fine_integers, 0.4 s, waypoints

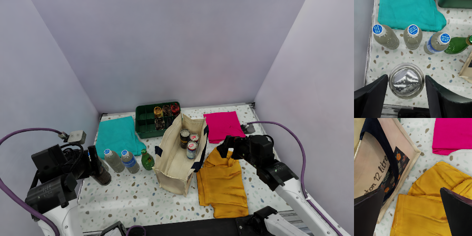R 300 -197 231, 83 28 -48, 14 -94 -32, 85. L 233 371 318, 74 8 -67, 10 -99 0, 57. Camera -42 51 901, 62 -4 -78, -9 -100 -2
29975,-19683,23146,-24312,568,-13590,8520,23344,37126,31805,-28257,-1419,-12627,5657

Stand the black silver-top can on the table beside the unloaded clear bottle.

29992,-19707,23163,-24318,563,-13611,8520,24686,47678,21896,-25912,-3878,-13916,1615
